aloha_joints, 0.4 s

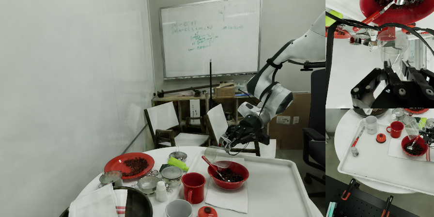R joints -53 39 17 -111 62 111 -144, 567 -154 187, 45 82 -37, -88 48 -1, 24. Camera 383 560 520, 55 -80 -24, -83 -55 -7
[-0.922, 0.677, 0.294, -1.938, 1.083, 1.934, -2.519, 0.29]

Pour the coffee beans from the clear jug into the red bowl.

[-0.918, 0.676, 0.290, -1.942, 1.073, 1.933, -2.507, 0.00]
